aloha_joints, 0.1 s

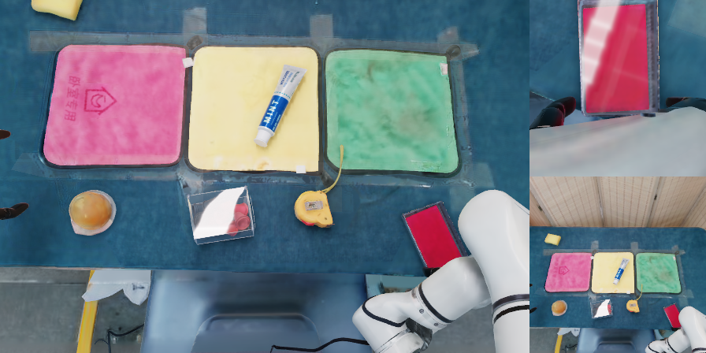R joints 59 -107 -8 -106 43 106 15, 210 -367 19, 38 13 -92, 32 -95 0, 94, tips -13 75 144, -18 153 149, -26 80 94, -40 82 78, -56 83 70. L joints -4 -64 -5 -103 85 86 8, 334 372 225, 48 -51 -71, 85 7 52, 101, tips 17 70 144, 29 160 145, 28 79 83, 42 83 73, 66 78 80. Camera 149 1 871, 27 -2 -96, -1 -100 1
[-0.074, -1.118, -0.093, -1.805, 1.487, 1.497, 0.141, 1.00, 0.017, 0.070, 0.144, 0.029, 0.160, 0.145, 0.028, 0.079, 0.083, 0.042, 0.083, 0.073, 0.066, 0.078, 0.080, 1.027, -1.862, -0.135, -1.844, 0.752, 1.849, 0.265, 0.92, -0.013, 0.075, 0.144, -0.018, 0.153, 0.149, -0.026, 0.080, 0.094, -0.040, 0.082, 0.078, -0.056, 0.083, 0.070]

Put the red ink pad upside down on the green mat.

[-0.074, -1.118, -0.093, -1.805, 1.487, 1.497, 0.141, 1.00, 0.017, 0.070, 0.144, 0.029, 0.160, 0.145, 0.028, 0.079, 0.083, 0.042, 0.083, 0.073, 0.066, 0.078, 0.080, 1.022, -1.875, -0.139, -1.823, 0.745, 1.839, 0.261, 0.99, -0.013, 0.075, 0.144, -0.018, 0.153, 0.150, -0.026, 0.080, 0.094, -0.040, 0.082, 0.078, -0.056, 0.083, 0.070]
